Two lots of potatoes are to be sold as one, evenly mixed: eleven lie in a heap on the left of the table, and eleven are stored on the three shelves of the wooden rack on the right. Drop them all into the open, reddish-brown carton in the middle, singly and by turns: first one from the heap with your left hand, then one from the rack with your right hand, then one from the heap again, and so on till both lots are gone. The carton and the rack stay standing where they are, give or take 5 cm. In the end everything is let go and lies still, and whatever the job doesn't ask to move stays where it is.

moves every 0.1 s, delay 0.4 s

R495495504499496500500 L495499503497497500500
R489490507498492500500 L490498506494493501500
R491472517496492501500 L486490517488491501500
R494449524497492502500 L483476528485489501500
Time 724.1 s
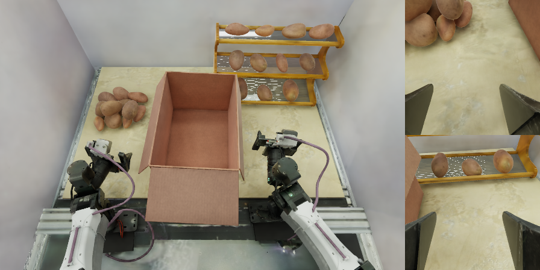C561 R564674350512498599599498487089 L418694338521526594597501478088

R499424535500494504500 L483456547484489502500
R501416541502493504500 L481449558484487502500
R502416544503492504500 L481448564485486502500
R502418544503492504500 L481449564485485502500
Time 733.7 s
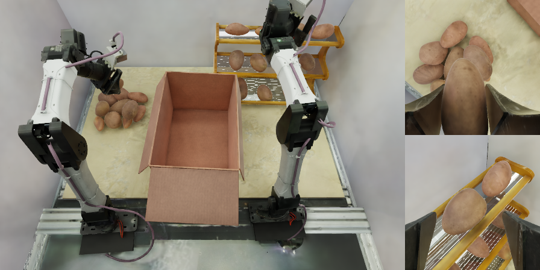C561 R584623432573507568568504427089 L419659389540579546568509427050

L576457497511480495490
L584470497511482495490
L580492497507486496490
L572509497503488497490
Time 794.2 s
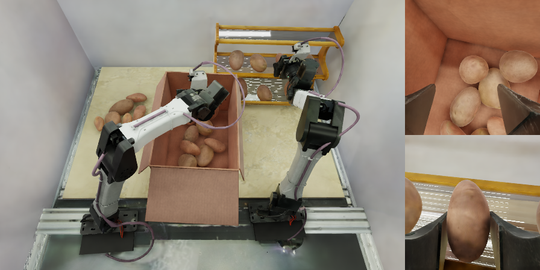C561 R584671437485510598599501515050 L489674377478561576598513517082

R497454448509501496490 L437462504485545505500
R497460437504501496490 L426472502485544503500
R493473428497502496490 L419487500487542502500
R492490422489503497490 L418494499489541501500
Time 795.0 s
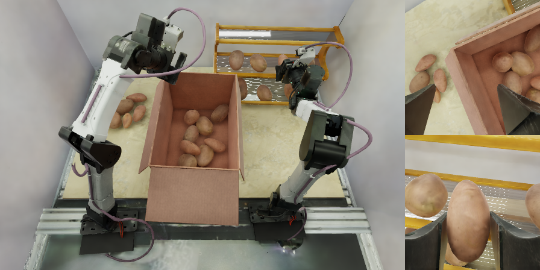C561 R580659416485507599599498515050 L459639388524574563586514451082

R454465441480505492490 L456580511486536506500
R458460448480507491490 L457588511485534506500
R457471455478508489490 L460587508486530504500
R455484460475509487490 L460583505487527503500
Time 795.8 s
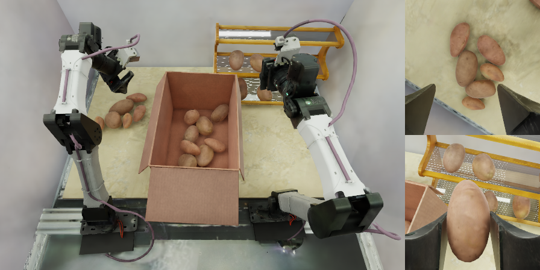C561 R548630382486533593598488519050 L414670399533588534550514415082

R476508481492506491490 L504522490493507493500
R489506488495507493490 L507514490494505493500
R504504493498507496490 L507513489494503492500
R510500496500507498490 L507512489493502492500
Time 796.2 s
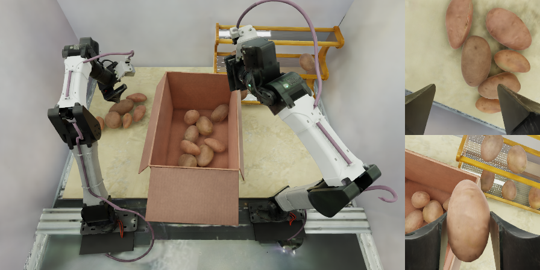C561 R524628374484548586595483527050 L406685401532592524540510409082

R511498498501506499490 L508512489493502492500
R509497499501505499490 L508512489493502492500
R509496499501505499490 L507511488494501493500
R508496499502504500490 L506506491496501494500
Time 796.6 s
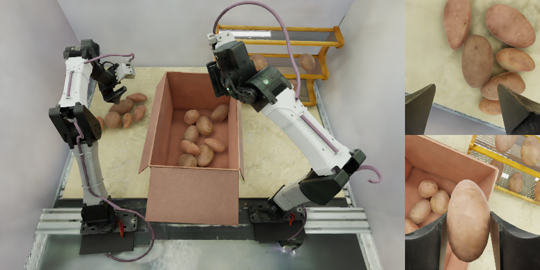C561 R517630371488555583594478528050 L406687401532592523536510407082

R507497500502504500490 L505503493497501496500
R505498499 L504498497
R503499499 L503497498
R502499499 L501497500
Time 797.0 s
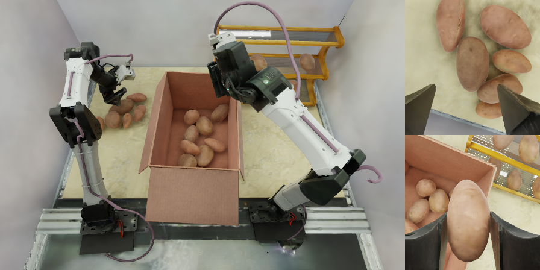C561 R518630370490555583594478526050 L407691399537591518536504407082

L500498501
L500497502
L500498502
L499498502
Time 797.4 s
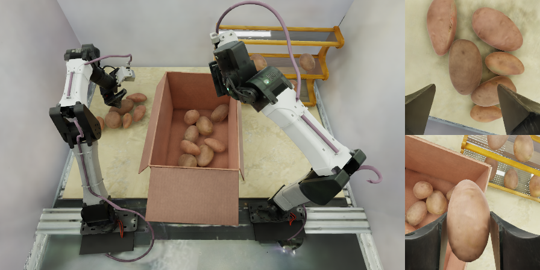C561 R519630371493554584595477523050 L408691398540590516535501407082

L499498502
R499502500 L499498502
R498502501 L499498501
R498501501
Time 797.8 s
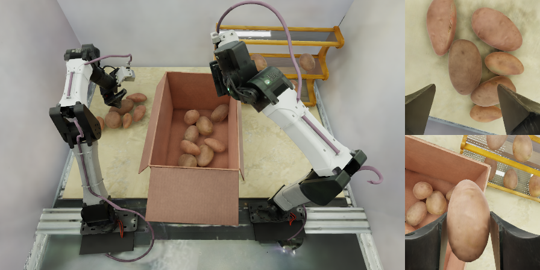C561 R519629370493553584595477523050 L408691398540590516535501407082

hold
hold
R497508497498503500490 L494506503500500503500
R496514493497506500490 L488512506501500505500
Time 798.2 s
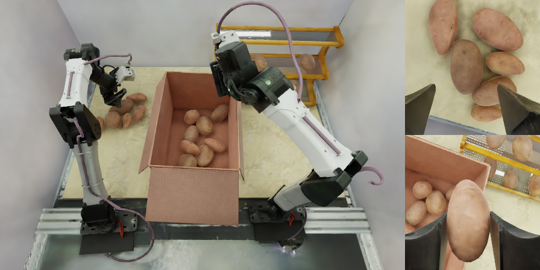C561 R520629370493554584595477523050 L408690398539590517535502407082

R482532484493507498490 L484528512501500507500
R471550477490506496490 L482545519500499507500
R461571471486505493490 L487557512497499506500
R458586468483504491490 L493565503493499504500
R469592466483505489490 L497553496493500503500
R479591464483506489490 L500537497496500502500
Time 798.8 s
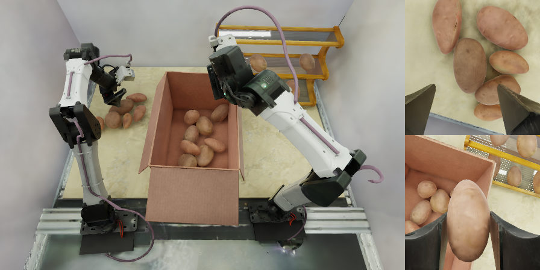C561 R516632367493554584596480521050 L407691400537591519535505406082

R495580466486506489490 L499524500498500502500
R503569471488506490490 L498519499498500502500
R509551479492505491522 L498513499
R508536486494504493522 L498513498498500502500
